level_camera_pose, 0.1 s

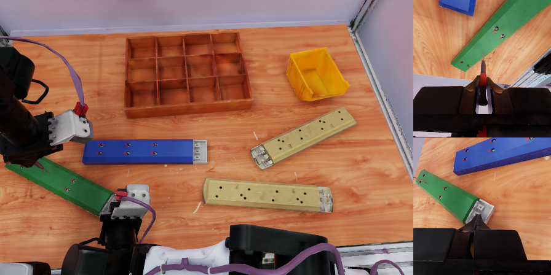R -195 670 164, -29 39 87, 90 41 11, 0. L -352 570 243, 0 100 -1, 30 -1 -95, 13. Camera 697, 2 89 46, 100 -2 0
R451667291471539587590541511000 L412642311500600499530499405013

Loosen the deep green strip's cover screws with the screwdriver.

R454674290473545585594533513000 L403642315499600500527500404000
